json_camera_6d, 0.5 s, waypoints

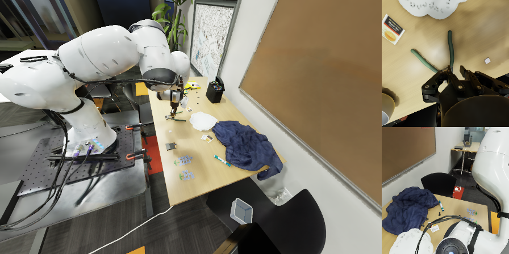R -152 -100 1033, -15 69 71, -18 69 -70, 36. Camera 754, 10 -68 -73
{"arm": {"position": [-0.152, -0.100, 1.033], "rotation": [0.972, 0.236, -0.020, -0.181, 0.687, -0.704], "gripper": 0.036}}

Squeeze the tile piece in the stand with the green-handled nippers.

{"arm": {"position": [-0.146, -0.098, 1.041], "rotation": [0.980, 0.196, -0.038, -0.167, 0.705, -0.690], "gripper": 0.036}}
